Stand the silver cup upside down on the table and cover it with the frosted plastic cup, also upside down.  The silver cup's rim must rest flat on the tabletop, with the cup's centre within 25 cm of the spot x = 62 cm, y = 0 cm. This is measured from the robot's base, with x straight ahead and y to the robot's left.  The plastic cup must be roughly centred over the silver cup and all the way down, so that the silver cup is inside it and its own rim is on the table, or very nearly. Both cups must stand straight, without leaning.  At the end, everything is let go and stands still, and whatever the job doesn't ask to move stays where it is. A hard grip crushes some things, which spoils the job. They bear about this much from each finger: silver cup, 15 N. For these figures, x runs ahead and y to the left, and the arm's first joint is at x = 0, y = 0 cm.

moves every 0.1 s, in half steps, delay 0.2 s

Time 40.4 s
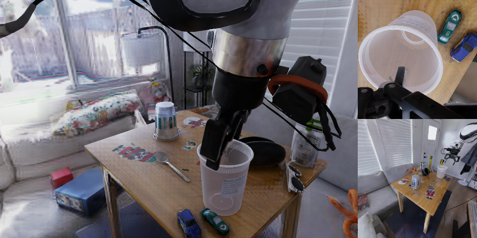C523 R519557343492596525444517419089e408485296

R494498502501494504500
R494498502501494504500
R495498503501496504500
hold
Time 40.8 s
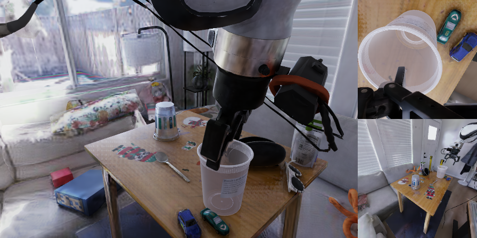C523 R519557343491596526445517418089e409485296

hold
hold
hold
hold
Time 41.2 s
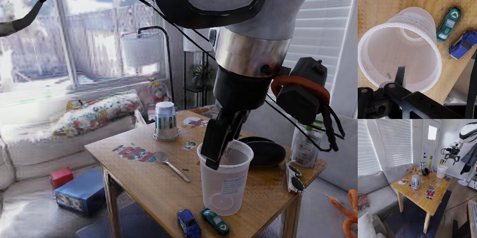C523 R519556344490596525446516417089e409485297

hold
hold
R497508503502500499460
R494518508502500499460
